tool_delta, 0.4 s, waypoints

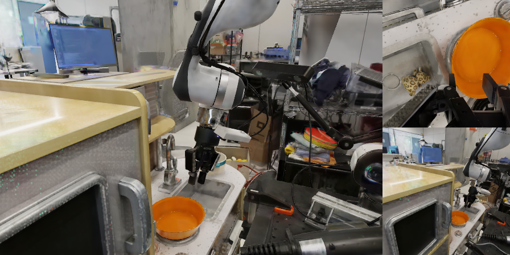R 17 386 683, -23 94 -26, -64 -35 -68, 41. Camera 515, 0 31 95, 100 0 0

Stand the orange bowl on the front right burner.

R495497501501499500499
